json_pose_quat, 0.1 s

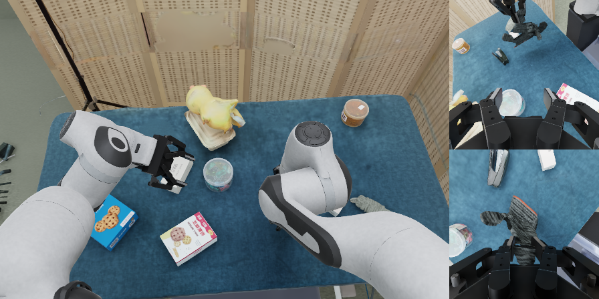R 371 -103 229, 0 1 -100, -81 -59 -1, 26. L 424 174 282, 3 -68 -73, -91 28 -30, 60. Camera -19 53 1181, 49 2 -87, 0 -100 -2
{"right": {"position": [0.371, -0.103, 0.229], "rotation": [0.005, -0.890, 0.455, 0.001], "gripper": 0.026}, "left": {"position": [0.424, 0.174, 0.282], "rotation": [0.189, 0.510, -0.778, 0.314], "gripper": 0.060}}

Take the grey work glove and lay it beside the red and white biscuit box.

{"right": {"position": [0.389, -0.087, 0.252], "rotation": [0.001, -0.936, 0.353, -0.002], "gripper": 0.000}, "left": {"position": [0.447, 0.162, 0.274], "rotation": [0.216, 0.465, -0.779, 0.361]}}
